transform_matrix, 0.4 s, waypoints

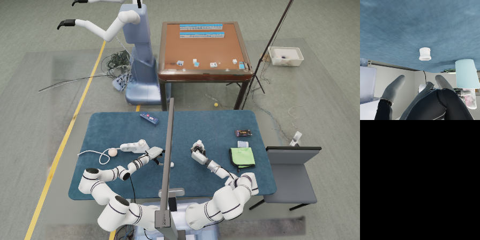R 446 -170 119, 90 -13 -40, 16 99 4, 14, tips -14 99 112, -31 114 141, -28 70 86, -43 79 73, -62 80 69. L 371 70 76, -39 -74 -55, 88 -47 2, 51, tips 21 88 126, 42 130 147, 33 79 77, 44 85 63, 57 82 49. Camera -139 -34 1310, 56 -1 -83, -4 -100 -1
right matrix: -0.392 0.164 0.905 0.446 0.102 0.986 -0.135 -0.170 -0.914 0.039 -0.403 0.119; gripper: 0.014; thumb: -0.014 0.099 0.112; index: -0.031 0.114 0.141; middle: -0.028 0.070 0.086; ring: -0.043 0.079 0.073; little: -0.062 0.080 0.069
left matrix: 0.273 0.881 -0.387 0.371 0.477 -0.473 -0.740 0.070 -0.835 0.018 -0.550 0.076; gripper: 0.051; thumb: 0.021 0.088 0.126; index: 0.042 0.130 0.147; middle: 0.033 0.079 0.077; ring: 0.044 0.085 0.063; little: 0.057 0.082 0.049

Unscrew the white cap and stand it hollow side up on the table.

right matrix: -0.389 0.164 0.907 0.446 0.118 0.985 -0.128 -0.169 -0.914 0.057 -0.402 0.116; gripper: 0.000; thumb: -0.014 0.099 0.113
left matrix: 0.277 0.882 -0.382 0.376 0.481 -0.471 -0.740 0.093 -0.832 0.021 -0.554 0.102; gripper: 0.058; thumb: 0.021 0.088 0.125
